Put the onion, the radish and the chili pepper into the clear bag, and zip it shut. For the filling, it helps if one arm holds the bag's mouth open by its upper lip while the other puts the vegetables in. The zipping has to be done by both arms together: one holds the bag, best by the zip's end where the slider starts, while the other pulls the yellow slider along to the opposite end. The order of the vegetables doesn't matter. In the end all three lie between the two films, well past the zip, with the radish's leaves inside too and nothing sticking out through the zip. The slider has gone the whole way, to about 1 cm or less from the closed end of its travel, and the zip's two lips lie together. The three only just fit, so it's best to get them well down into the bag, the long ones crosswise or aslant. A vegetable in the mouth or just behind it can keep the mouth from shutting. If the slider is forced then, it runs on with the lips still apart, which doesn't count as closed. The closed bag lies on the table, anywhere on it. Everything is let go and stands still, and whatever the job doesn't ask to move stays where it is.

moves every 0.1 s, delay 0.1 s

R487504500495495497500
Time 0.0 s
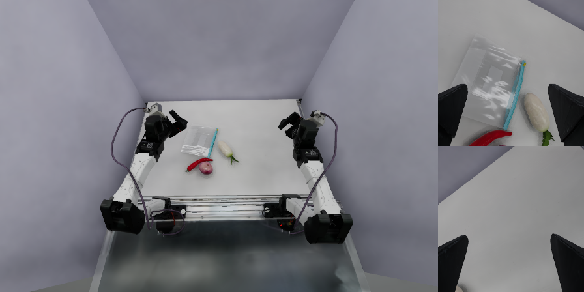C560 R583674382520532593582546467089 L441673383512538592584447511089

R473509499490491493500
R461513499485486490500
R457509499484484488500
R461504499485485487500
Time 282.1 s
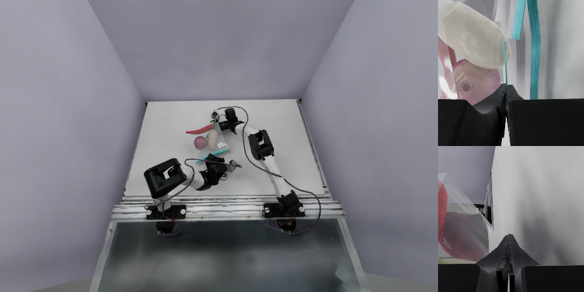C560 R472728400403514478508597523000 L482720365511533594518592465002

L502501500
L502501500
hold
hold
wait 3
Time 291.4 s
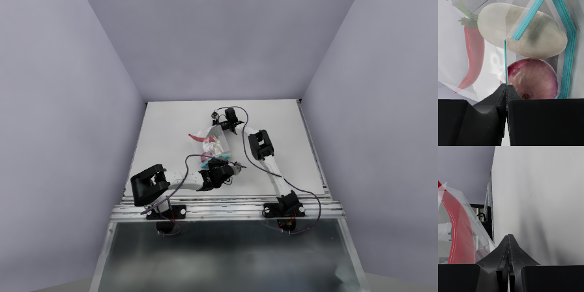C560 R472729400403514478508597523000 L488711356514543589521587455002

L501498496504500502499
L500499495504500503499
L500500494504500504499
L500500493505500505499
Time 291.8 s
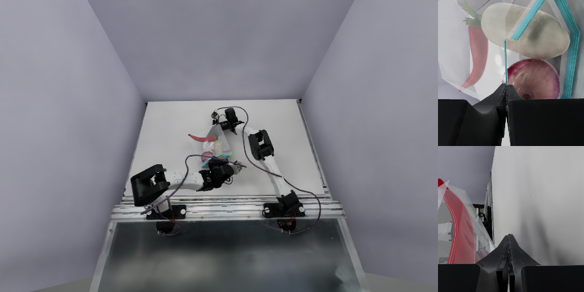C560 R472729400403514478508597523000 L488709356514540591524587458002

L500501492505500505499
L500503493503501506499
L499505494502501506499
L498507495501501506499
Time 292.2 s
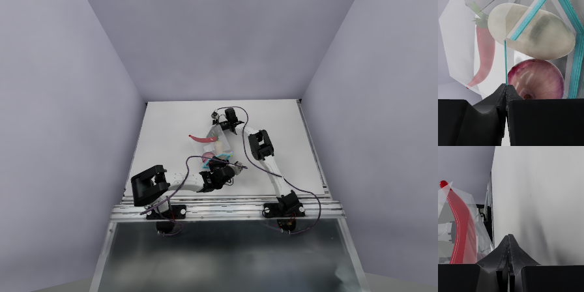C560 R472729400403514478508597523000 L489708355514537592525589461002

L498507495501501506499
L498507495501501506499
L498507495501501506499
L498508496501501506499
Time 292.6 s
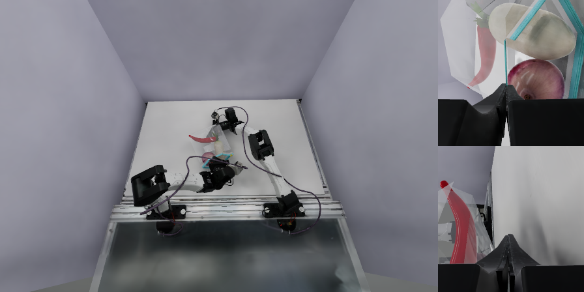C560 R472729400403514478508597523000 L489707355513536592524589461002

L497508497500501505499
L497506499500501503499
L498502500
hold
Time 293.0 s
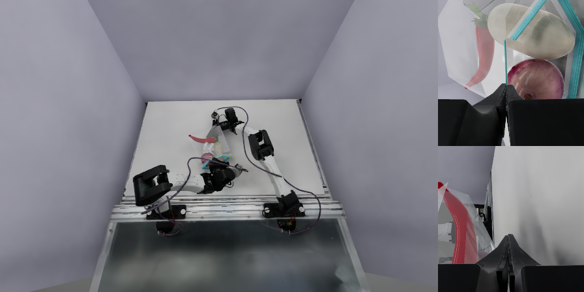C560 R472729400403514478508597523000 L488710354513537592519590461002

hold
hold
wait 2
R500498500 L500500500502500501499
R500496500 L500501500504500502499
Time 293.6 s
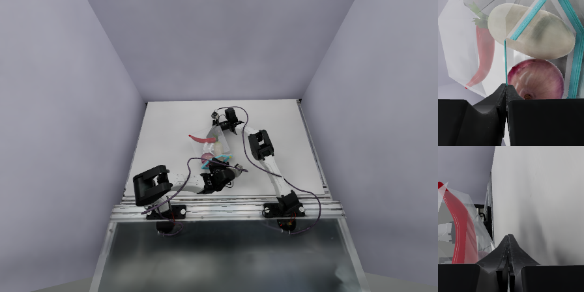C560 R472729400403514478508597523000 L488710354513536592519590462002

R500495500 L500501500506500503499
R500494499 L500502500507500504499
R500492499 L501501500508499504499
R501491499 L501500500508499503499
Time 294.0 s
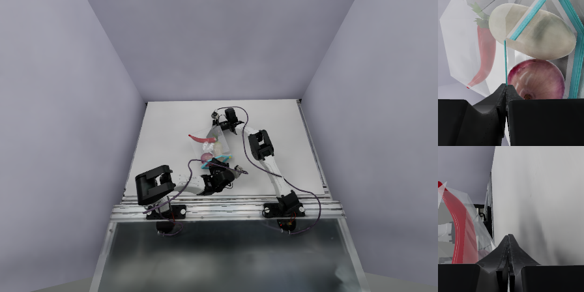C560 R472729400404514478509597523000 L488711354512532594516593466002

R500488499 L501499500508499503499
R500486500 L501499500508500503499
R500484500 L501498500509500503499
R500482500 L502498500509500503499
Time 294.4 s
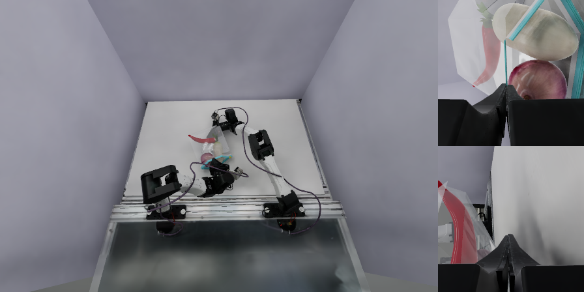C560 R473729400404514477509597522000 L488712354511526596513595473002

R500482500 L502498500507500502499
R500481500 L502496500504500500499
R500481501 L502496500
R500480501503500501500 L502497500
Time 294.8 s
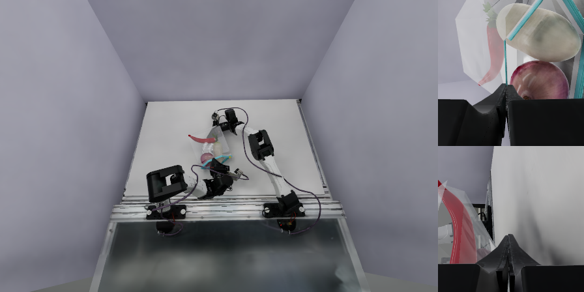C560 R473730399404514477510597521000 L488712354510520597511597479002

R499480501503500502500 L502498500
R499479502503500502500
R499480502503500502500
R499483502504500502500
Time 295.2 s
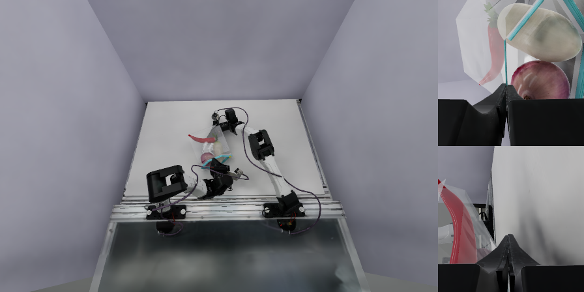C560 R473729399404514477510597521000 L488711354510520598511597479002

R499489502
R500496501
R500503500
R500505500
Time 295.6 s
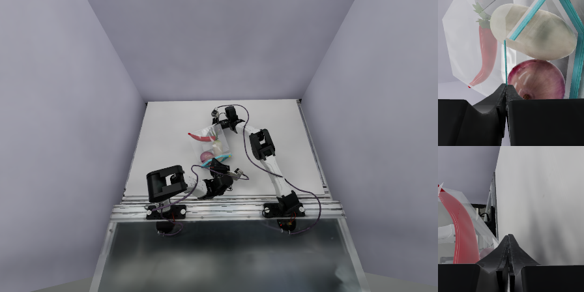C560 R472724400403513478508597524000 L488711354510520598511597479002

R500505500
R500505500
R500505500
R500505499
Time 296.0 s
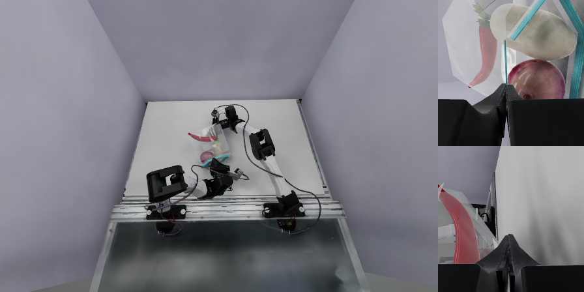C560 R472724400403513478508597525000 L488711353510520598511597479002

R500505500
R500505499
R501505499
R501506498497500499500 L500495501494500497499
R502508497496501499500 L500490503487500495499
R502509496495501499500 L499485504482500491499
R503509496495502499500 L497482504478500488499
R502505497496502499500 L492489504475499490499
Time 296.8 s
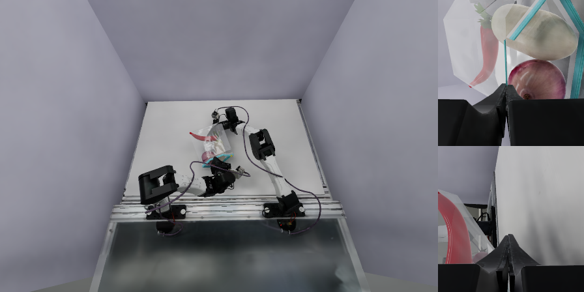C560 R473726399403513478509597521000 L490706354513527595516594471002

R502502498496503499500 L490496503473500493499
R501499499496503499500 L490497502471500494499
R501497500495504499500 L490495501470500494499
R501493501495504499500 L489491501470500493499
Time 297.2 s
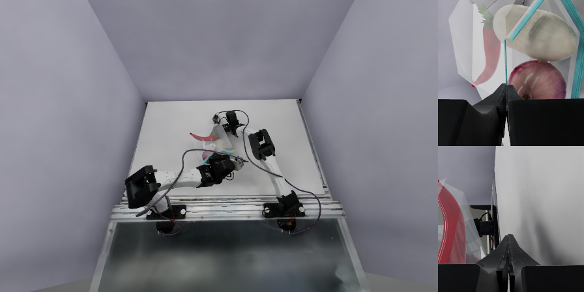C560 R474731397403514478511598513000 L489700358516546587525584451002

R501491501495504499500 L489488500470500492499
R501492500495504499500 L489486501470500493499
R502493499495504499500 L489484501471499493499
R502493499495504499500 L489483503471499493499
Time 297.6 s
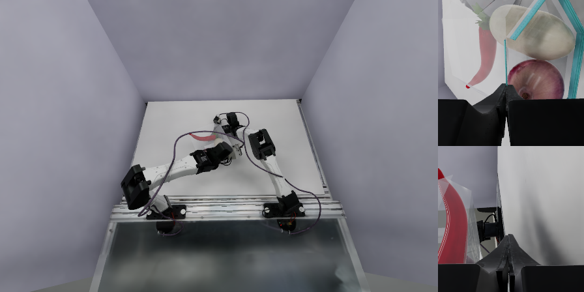C560 R474731396403514480512599507000 L487692362520564574533567433002

R502493499495504499500 L489488503471500494499
R502493499496504499500 L489494504472501496499
R502493499497504499500 L488495504474501496499
R502493500498503499500 L489494504477501497499
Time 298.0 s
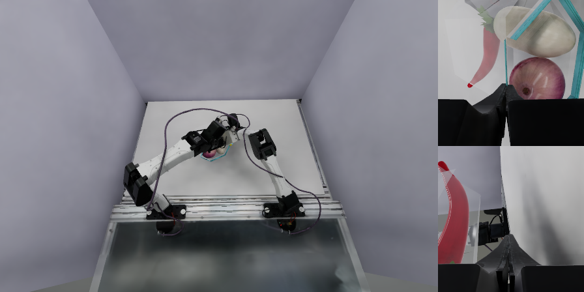C560 R475731394403513481513599501000 L485683367525577559539548422002

R501493501499503499500 L490494504480501497499
R501493501 L492496503483502498499
R501493501 L494502499487502499499
R501492502 L495503499489503499499
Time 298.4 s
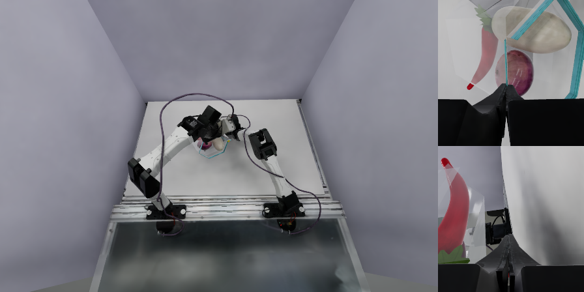C560 R475731393403514482514599498000 L482679371527583548543534416002

R501492502 L495502499491502499499
R501492502501502500500 L496499503492502499499
R501492502 L496498505493501499499
R501492502501503500500 L496499505493502499499
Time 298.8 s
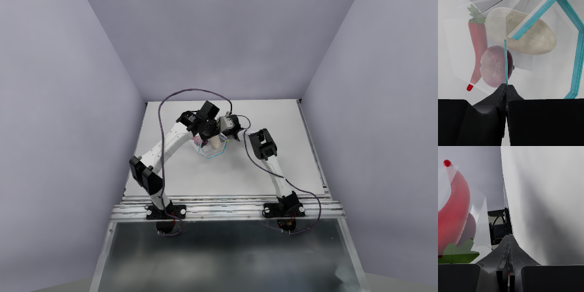C560 R475731393403514482514599497000 L481678372528586543543529414002

R501492502 L496500505492502498499
R500492502 L496501503493502498499
R500492503 L497503502494502499499
R500494502 L498505499495502499499
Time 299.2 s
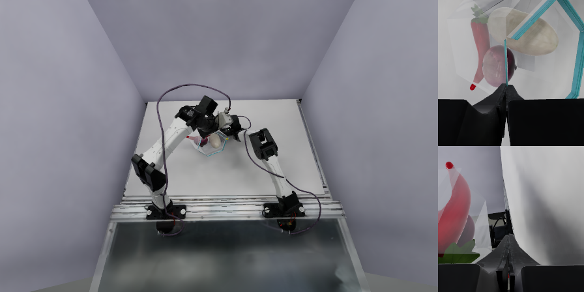C560 R476730393402514484515599497000 L480676374529587540543525413002

R500496501 L499505499496502500499
L499505500497501499499
L499505501497501499499
L499505501
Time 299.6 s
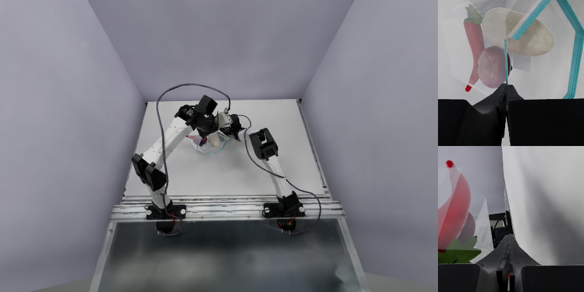C560 R475729393402514485514599498000 L480676374530588538543523412002

L500504501
L500503500
L501501500
hold
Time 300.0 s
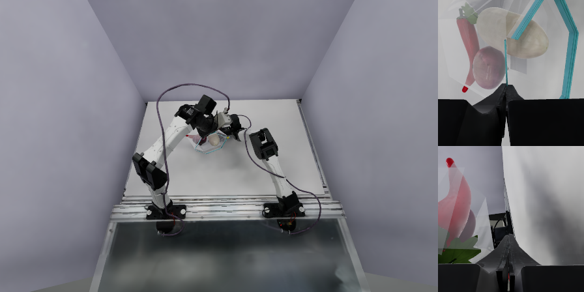C560 R475729393402514485514599498000 L480677374530588535542521412002

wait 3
R500500501 L503508493505500502499
R499500503501499500500 L507516486509501504499
R498500504502498500500 L509523480514501505499
R498500506502498501500 L513516478519500504499
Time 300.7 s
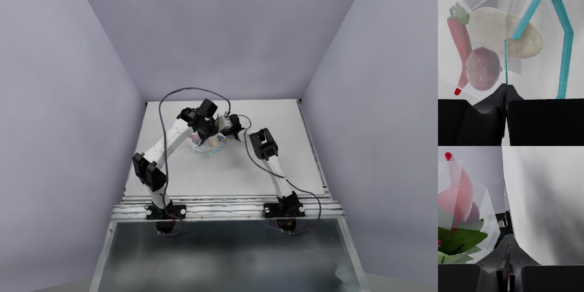C560 R475729393402514485515599498000 L479684371527590534540522411002

R497500507504497501500 L514507485525499501499
R497503507504497501500 L513506492527497500499
R497508506505496500500 L512509497529497501499
R498513505504495499500 L512512499530497501499
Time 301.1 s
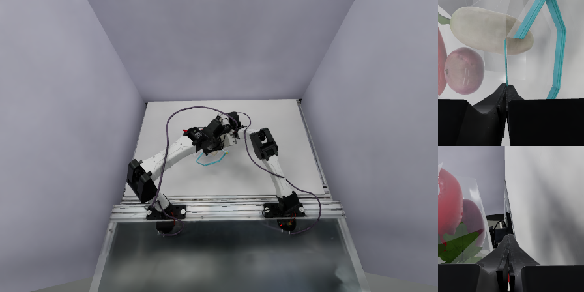C560 R474725396402513485513599503000 L482692362521587545532538413002

R498518504504495498500 L512512501532497501499
R499523503503495498500 L512510502533498500499
R500528501502495497500 L511508504534498500499
R500529500502495497500 L511507504534498500499
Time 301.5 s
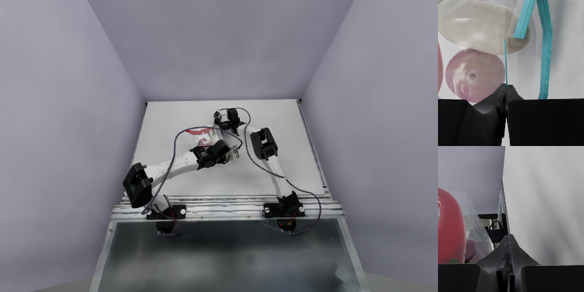C560 R473723398402514484512599512000 L484702357515576563525559423002

R499527500502494497500 L510504506534499501499
R499525499502495498500 L509500507532499500499
R500526498500495498500 L507495509526498499499
R501528495498495498500 L505495509523497499499
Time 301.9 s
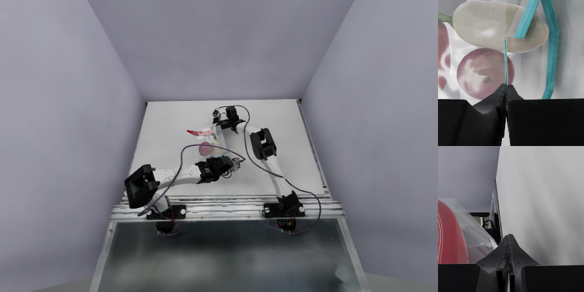C560 R473723401403516483513597519000 L486709355514560579518577438002

R500528496497495498500 L504494507520497499499
R500527495497495498500 L502497505518497499499
R500526495497496498500 L500497503514497499499
R501526494497496498500 L499498502513497499499
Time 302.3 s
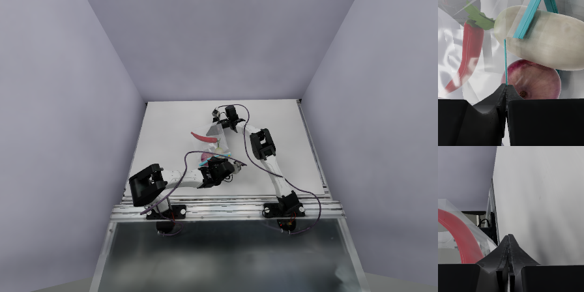C560 R472724401403517482514597521000 L487710357514549586517585450002

R500525494497496498500 L499499500512498500499
R500525495497496498500 L498501499513498501499
R500525495497496498500 L498502499512498501499
R500524494496496498500 L497501498509498501499
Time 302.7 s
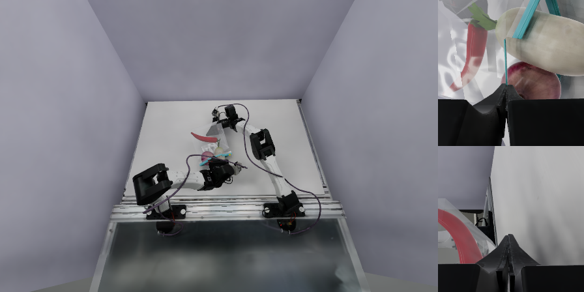C560 R472725402404518481514596523000 L488712357513541590517589457002

R500519494496497499500 L497498498507498500499
R500508495498498500500 L497496497505498499499
R499499498 L496496497505498499499
R498494500 L496496497505498500499
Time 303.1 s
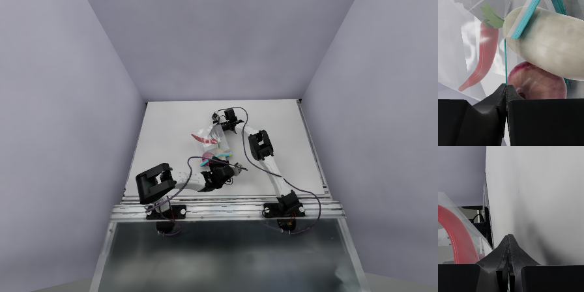C560 R473732400404520478516597518000 L488712357513539591516590460002

R498494500 L495497497504498500499
R498495501 L496497497504498500499
R498495501 L496498499502498500499
R498495501 L497498499
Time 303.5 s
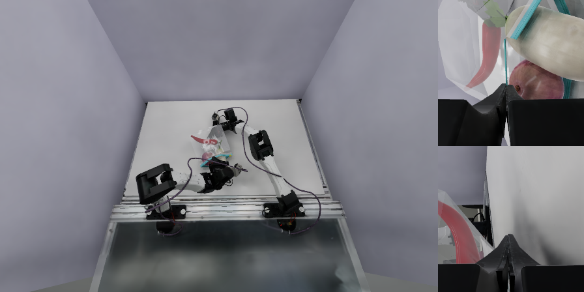C560 R473732400404519477515597518000 L488712356513536592516591462002

R499495501 L498499500
R499495502
R500496501
R500497501
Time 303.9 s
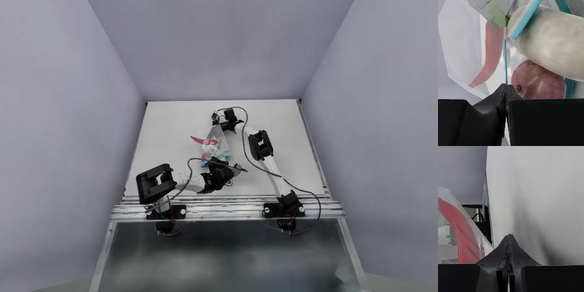C560 R473731400404519477514597520000 L487712356512535593516592464002

R500497501
R500497501
R500497500
R500497500
R500497500
R500498500
R500498500
R500498500
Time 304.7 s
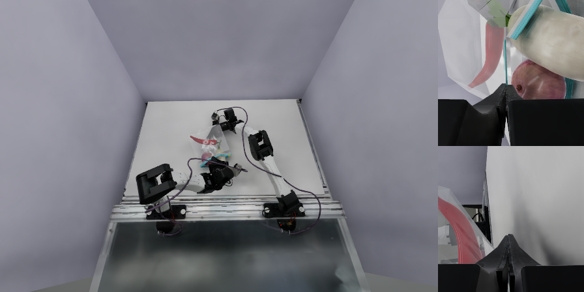C560 R473731400404519478514597520000 L487712356512535593516592464002

R500498501
R500498501
hold
hold
